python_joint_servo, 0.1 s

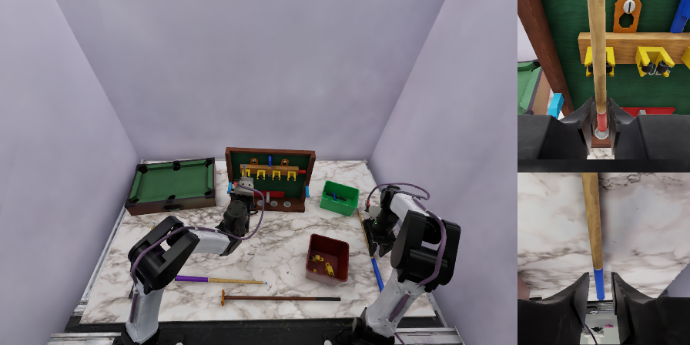R joints -23 109 75 -59 2 -20, 267 -436 36, -6 -2 -100, -5 -100 2, 32. L joints -41 118 60 64 -37 2, 473 27 156, 99 -8 8, -8 -100 1, 13. Camera -96 -5 840, 68 -2 -73, -2 -100 1
right.servo_j([-0.401, 1.897, 1.311, -1.025, 0.040, -0.348])
right.gripper.move(0.032)
left.servo_j([-0.720, 2.059, 1.049, 1.115, -0.645, 0.040])
left.gripper.move(0.013)

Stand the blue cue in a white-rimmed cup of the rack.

right.servo_j([-0.407, 1.919, 1.275, -0.996, 0.038, -0.354])
right.gripper.move(0.033)
left.servo_j([-0.719, 2.061, 1.039, 1.119, -0.645, 0.040])
left.gripper.move(0.000)
